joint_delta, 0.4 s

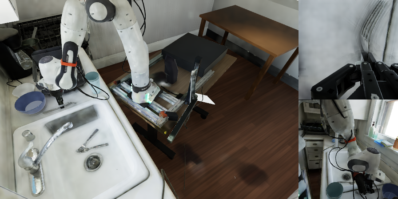R joints -46 16 10 -140 -1 163 -16, 427 -295 14, 13 -4 -99, 33 94 1, 6. Camera 596 597 864, -51 -44 -74, -66 75 0

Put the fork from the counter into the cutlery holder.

R498496503496498503504494
